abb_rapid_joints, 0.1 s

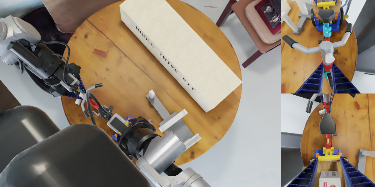R joints -53 -30 94 -96 135 -36 81, 179 59 139, -8 53 -84, 99 16 0, 53. L joints -20 64 -84 -73 0 -33 71, 150 236 109, 12 -73 -68, -99 -15 -1, 20. Camera 166 -33 1312, 11 12 -99, 74 -67 0
T_ROB_R: MoveAbsJ [-52.9,-29.9,93.6,-95.8,134.7,-36.1,81.2], vmax, fine, tool0;
T_ROB_R: g_MoveTo 53.2;
T_ROB_L: MoveAbsJ [-19.7,63.8,-83.7,-73.0,-0.1,-33.4,71.3], vmax, fine, tool0;
T_ROB_L: g_MoveTo 20.0;

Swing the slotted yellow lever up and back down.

T_ROB_R: MoveAbsJ [-53.4,-27.7,93.2,-94.9,134.1,-37.5,81.9], vmax, fine, tool0;
T_ROB_R: g_MoveTo 51.9;
T_ROB_L: g_MoveTo 0.0;
